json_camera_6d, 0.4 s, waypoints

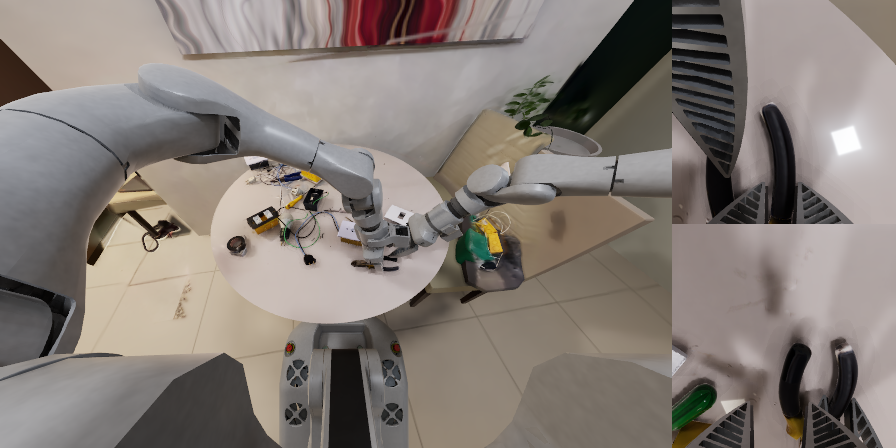R 194 91 658, -49 53 69, -3 79 -62, 33. L 155 150 657, 28 63 72, -13 77 -62, 17. Base. Head 0 51. Camera 625, -1 -63 -78
{"right": {"position": [0.194, 0.091, 0.658], "rotation": [0.869, 0.324, 0.375, -0.026, 0.785, -0.619], "gripper": 0.033}, "left": {"position": [0.155, 0.150, 0.657], "rotation": [0.951, -0.080, -0.298, -0.130, 0.771, -0.624], "gripper": 0.017}, "base": [0.000, 0.000, 0.000], "head": [0.000, 0.892]}

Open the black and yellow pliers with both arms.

{"right": {"position": [0.197, 0.107, 0.671], "rotation": [0.869, 0.341, 0.358, -0.051, 0.782, -0.621], "gripper": 0.035}, "left": {"position": [0.155, 0.150, 0.657], "rotation": [0.951, -0.080, -0.297, -0.130, 0.771, -0.624], "gripper": 0.013}, "base": [0.000, 0.000, 0.000], "head": [0.000, 0.891]}
